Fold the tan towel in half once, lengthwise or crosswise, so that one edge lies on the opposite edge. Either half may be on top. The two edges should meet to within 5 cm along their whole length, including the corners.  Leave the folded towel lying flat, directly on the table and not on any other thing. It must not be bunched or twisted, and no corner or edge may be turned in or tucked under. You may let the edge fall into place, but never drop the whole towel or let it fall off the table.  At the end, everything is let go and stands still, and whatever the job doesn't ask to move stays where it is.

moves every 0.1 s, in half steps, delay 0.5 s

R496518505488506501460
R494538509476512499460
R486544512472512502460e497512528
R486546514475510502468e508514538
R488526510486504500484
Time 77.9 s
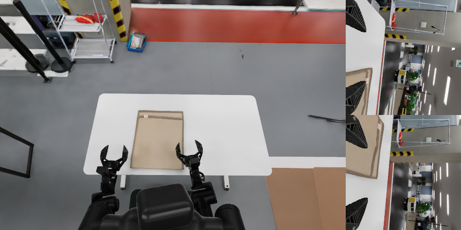C563 R523771349485512598599497515095e549746202 L418770344505503600599488496095e428742197

R491524508488506501492
R496534505486508500500e512508528
R493532504486506500500e522510533
R496524505489502498500
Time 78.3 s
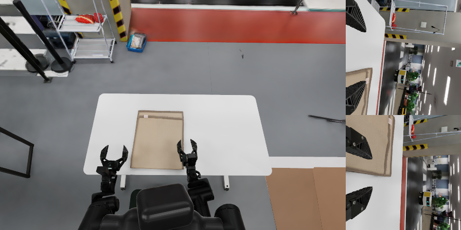C563 R523780350493528596600500508059e547747204 L418770344505503600599488496095e428742197

R494512506
R498512504493504500500e522504522
R498516501490504499500e528506527
R498512504492502498500
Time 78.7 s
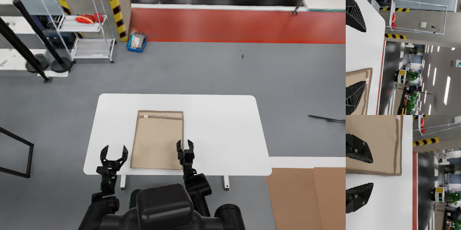C563 R521788351498540592600501502043e547749210 L418770344505503600599488496095e428742197

R497514502491504501500
R497514502491504501500e515504526
R501514504491504501500e527504530
R501506504
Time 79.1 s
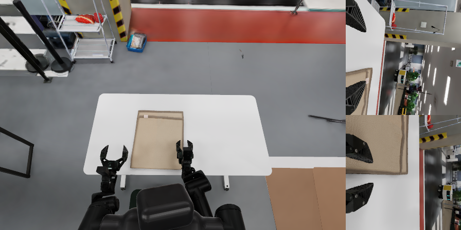C563 R521791351500546589600500499043e550750214 L418770344505503600599488496095e428742197

hold
hold
hold
hold
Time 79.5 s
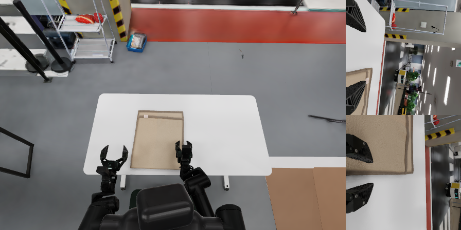C563 R520795351503552585600501496043e552750218 L418770344505503600599488496095e428742197

R503506501
R503512501501500497500
R502512499
R500512500e537498519
R503514501e547498524
R504510502
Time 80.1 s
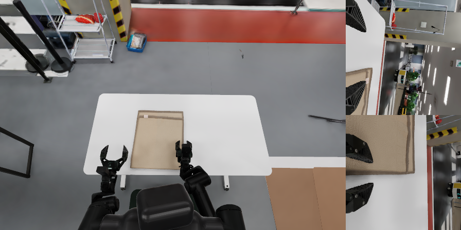C563 R520795352503553585600501496043e553751220 L418770344505503600599488496095e428742197

R498510501
R498514501
R500512500e525496517
R500510500e530496521
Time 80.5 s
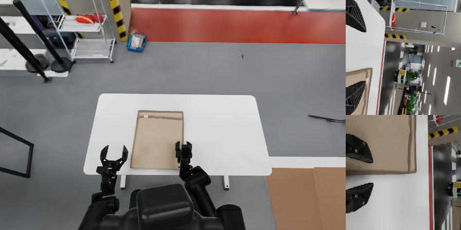C563 R521798352504553585600500496043e557750222 L418770344505503600599488496095e428742197

R501512502
R499514498
R500500500
R500500500500500500500
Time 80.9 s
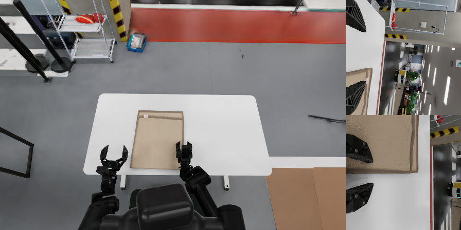C563 R521800352504553585600500496043e560750223 L418770344505503600599488496095e428742197

hold
hold
R499500498500500500460
R499498498500500500460
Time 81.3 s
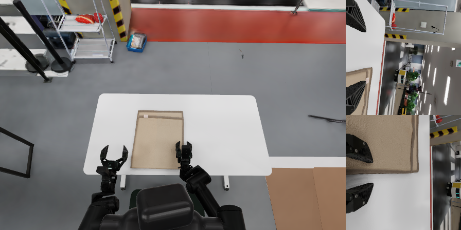C563 R521801352504552585600500496043e563750226 L418770344505503600599488496095e428742197

R501498497500500500467
R501502497498500501487e511498505
R501502497500500500491e511498505
R500500500499500498491
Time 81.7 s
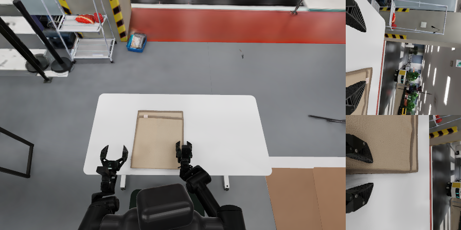C563 R521800353504552585600500496043e563750226 L418770344505503600599488496095e428742197

R503482501497498499491
R503464501
R509436506
R509422506500496500491
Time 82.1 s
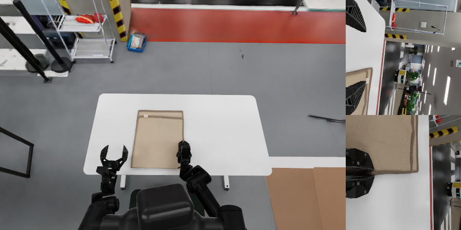C563 R521800352503552585600500496010e564749226 L418770344505503600599488496095e428742197

R517402511503494501491e539490520
R525388512504496499491e538490525
R524384511504496499491
R518382512504494499491
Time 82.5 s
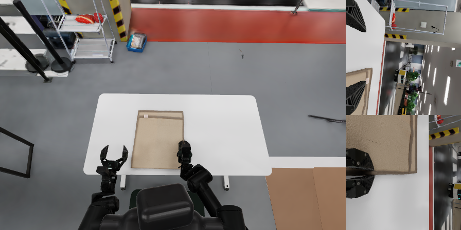C563 R521796352503554584600500497009e566749227 L418770344505503600599488496095e428742197

R488392510504494499491
R458398509506496501491
R433426504504496502491
R431450505
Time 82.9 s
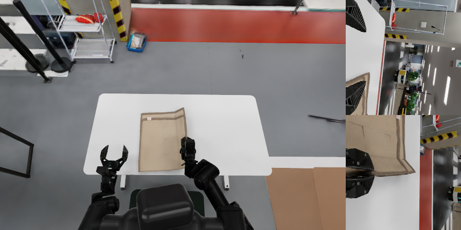C563 R524781352500555584600499500009e571748229 L418770344505503600599488496095e428742197

R426466501e472500545
R425480499e484496542
R426492501
R426496496
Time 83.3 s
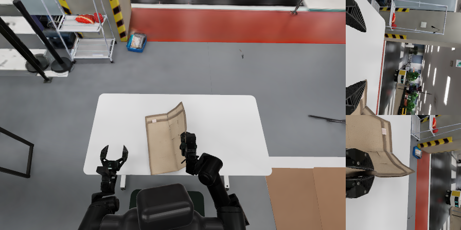C563 R520759353497554584600499504009e567749238 L418770344505503600599488496095e428742197

R425506495
R426514496e485496524
R429520494e492494527
R435528495
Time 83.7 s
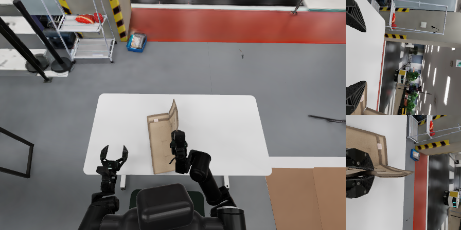C563 R506754353497553585600499504009e559749246 L418770344505503600599488496095e428742197

R436534494
R435538493
R441544494e491496518
R445552493e497494521
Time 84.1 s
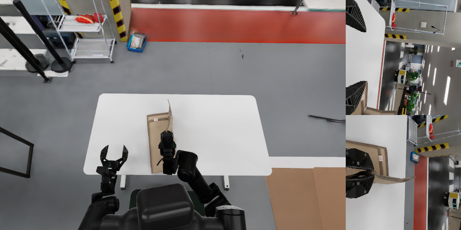C563 R492755352496553585600500504009e551749249 L418770344505503600599488496095e428742197

R453552498
R455556497
R456558495
R461560495e492494517
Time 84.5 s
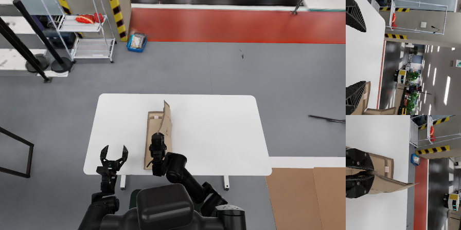C563 R479762351496553585600500505009e547749251 L418770344505503600599488496095e428742197

R477536494e507492524
R487528499
R488536501
R485540496
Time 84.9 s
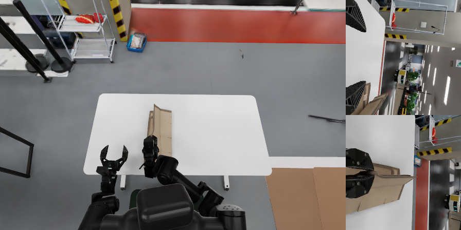C563 R469773351496552585600500505010e544748254 L418770344505503600599488496095e428742197

R489536495e502494518
R493524497e508492523
R498514504
R498514501
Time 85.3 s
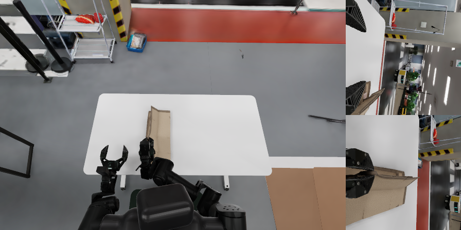C563 R464780351496552585600500505010e542747256 L418770344505503600599488496095e428742197

R497516499
R494514499e505494518
R494514499e506492520
R498512504
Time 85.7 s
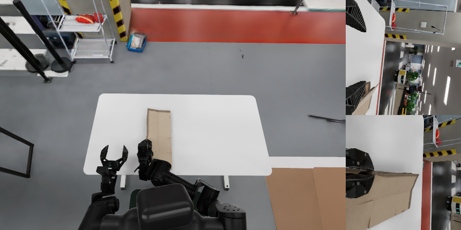C563 R461786350496553585600500505010e541746258 L418770344505503600599488496095e428742197

R501510502
hold
hold
hold
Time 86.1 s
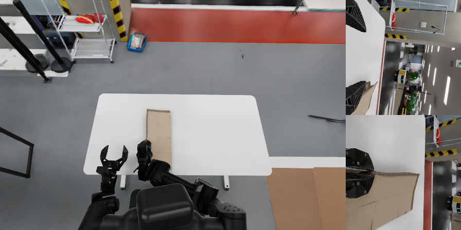C563 R460789350496553585600500505010e541746259 L418770344505503600599488496095e428742197

R502496499500500500540
R503494498500500500540
R507472493500500500540
R510452486500500500540e524496515
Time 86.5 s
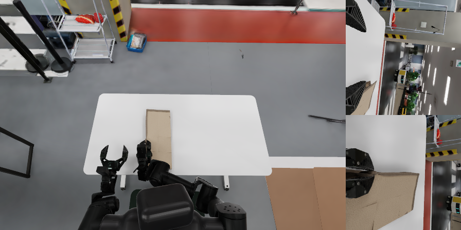C563 R459790350496553585600499505010e540745261 L418770344505503600599488496095e428742197

R532430486501500502540e546496515
R554420484502498499537
R567438489500500500524
R566458495501500502511
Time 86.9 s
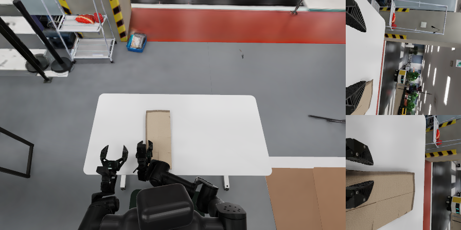C563 R460789349496553585600499505040e542745261 L418770344505503600599488496095e428742197

R564474496
R550484496e539504479
R541490497e529504476
R537496495
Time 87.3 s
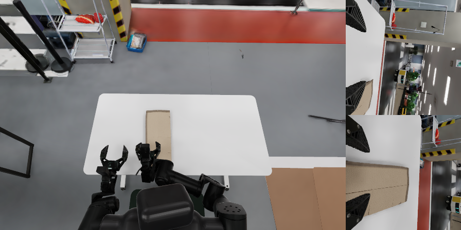C563 R467776346496554584600499506087e550745262 L418770344505503600599488496095e428742197

R534498497
R527498497
R521498496
R518498495e507506478
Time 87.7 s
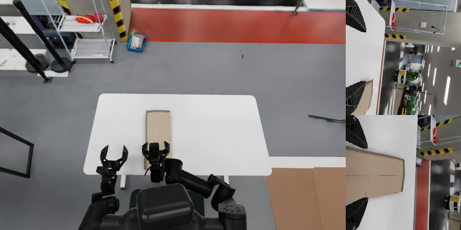C563 R478771345495553585600500506095e560744261 L418770344505503600599488496095e428742197

R517500496e505508478
R517500496
R516498499
R513500498
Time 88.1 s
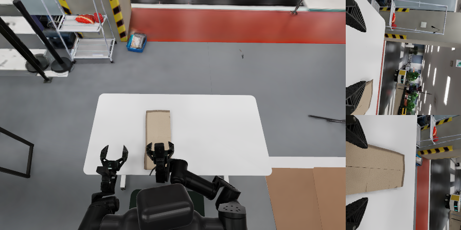C563 R484770345495553585600500506095e565744258 L418770344505503600599488496095e428742197

R508502497
R503502498e498504489
Re496504491
hold
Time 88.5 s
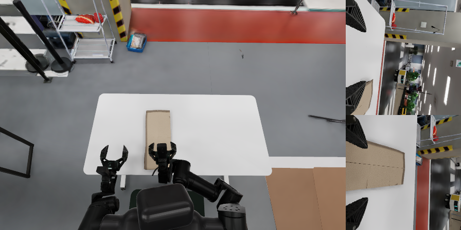C563 R487769344495553585600500506095e566745255 L418770344505503600599488496095e428742197

hold
hold
hold
hold
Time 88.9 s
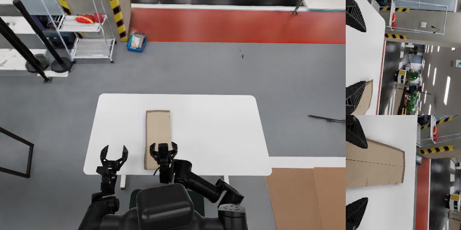C563 R488770344496553585600499506095e567745254 L418770344505503600599488496095e428742197

hold
hold
hold
hold
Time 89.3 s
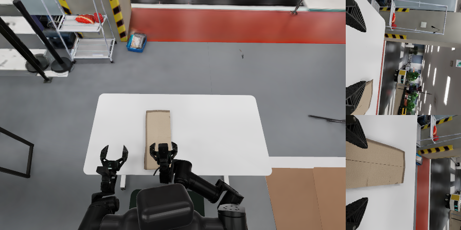C563 R488770344495553585600500506095e567745254 L418770344505503600599488496095e428742197

hold
hold
hold
hold
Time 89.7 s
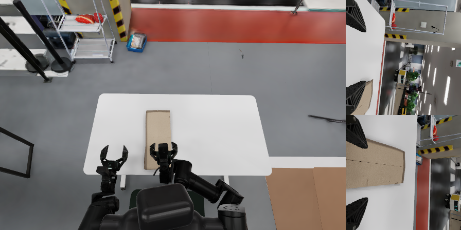C563 R488770344495553585600500506095e567745254 L418770344505503600599488496095e428742197

hold
hold
hold
hold
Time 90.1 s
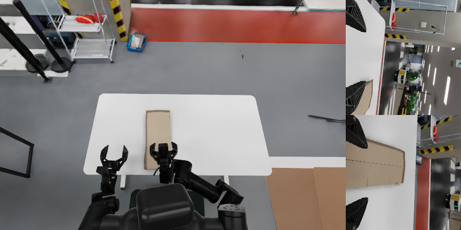C563 R488770344495553585600500506095e567745254 L418770344505503600599488496095e428742197

done
